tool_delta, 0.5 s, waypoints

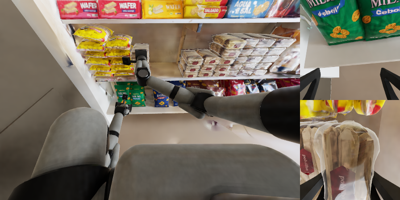R -60 214 622, -11 1 99, 0 -100 1, 50. L -232 621 527, -15 66 73, 97 24 -2, 89. Base. Camera 415, 0 72 70, 100 0 0

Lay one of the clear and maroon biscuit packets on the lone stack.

R496486500499499500497 L500500500500500500500 B500500500
